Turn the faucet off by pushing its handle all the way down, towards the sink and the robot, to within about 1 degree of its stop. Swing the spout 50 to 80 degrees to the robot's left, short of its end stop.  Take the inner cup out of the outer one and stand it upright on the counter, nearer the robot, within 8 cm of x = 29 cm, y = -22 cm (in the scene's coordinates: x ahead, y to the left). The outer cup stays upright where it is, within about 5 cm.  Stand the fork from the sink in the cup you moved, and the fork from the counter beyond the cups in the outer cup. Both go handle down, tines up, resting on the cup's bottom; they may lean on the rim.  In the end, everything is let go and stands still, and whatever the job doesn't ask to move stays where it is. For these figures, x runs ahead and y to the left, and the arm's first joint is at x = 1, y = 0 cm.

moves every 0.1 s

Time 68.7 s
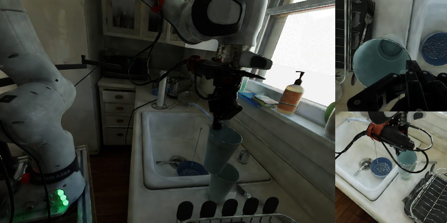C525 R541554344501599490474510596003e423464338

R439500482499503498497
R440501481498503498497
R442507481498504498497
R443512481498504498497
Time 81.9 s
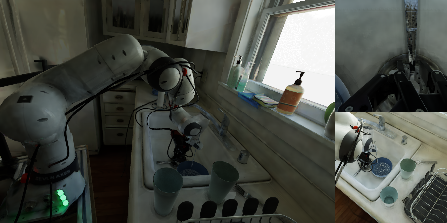C525 R530668424464593494480499598029e491520376

R509508504500499497500
R509507504500499497500
R508507504500499497500
R507507503500499497500
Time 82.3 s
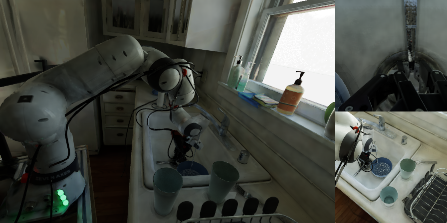C525 R532669425465593494480499598029e491521376

R505506502
R503504501
R502501500
hold
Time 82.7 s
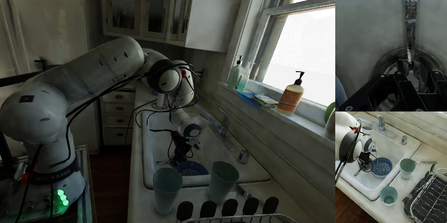C525 R533670426466594493480500598029e491522377

hold
R500498499
R499499499
R499499499
R499499499
R499499499
R499499499
R499499499
R499499499500500500470
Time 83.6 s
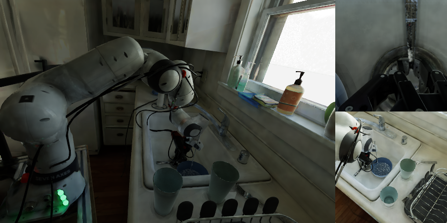C525 R533670426467594493479500598028e491522377

R499499499500500500470
R499499499500500500473
R498499499500500500484
R498499499500500500491
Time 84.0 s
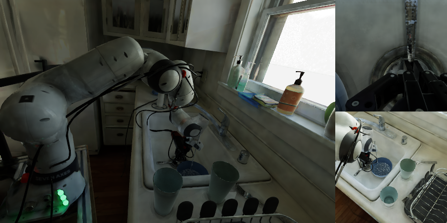C525 R533670426467594493479500598009e491522377

R498499499500500500491
R498499499500500500491
R498499499
R499499500
R499498500
hold
